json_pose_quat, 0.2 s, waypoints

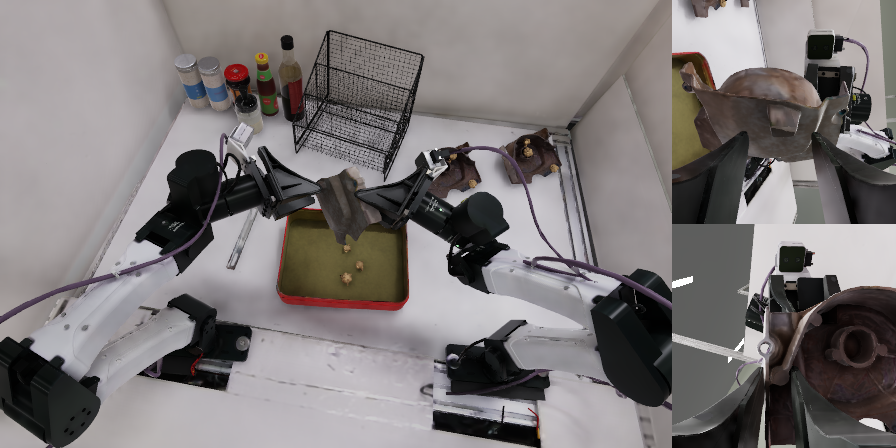R 198 -1 297, 38 90 22, 22 15 -96, 22. L 213 93 270, 56 -82 -14, -17 -28 94, 50. Camera -171 22 826, 50 3 -86, 8 -100 2
{"right": {"position": [0.198, -0.001, 0.297], "rotation": [0.753, -0.618, 0.079, -0.213], "gripper": 0.022}, "left": {"position": [0.213, 0.093, 0.270], "rotation": [0.588, 0.748, 0.111, 0.288], "gripper": 0.050}}

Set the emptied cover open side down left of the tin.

{"right": {"position": [0.197, -0.001, 0.298], "rotation": [0.751, -0.620, 0.078, -0.215], "gripper": 0.000}, "left": {"position": [0.222, 0.084, 0.272], "rotation": [0.593, 0.739, 0.120, 0.296]}}
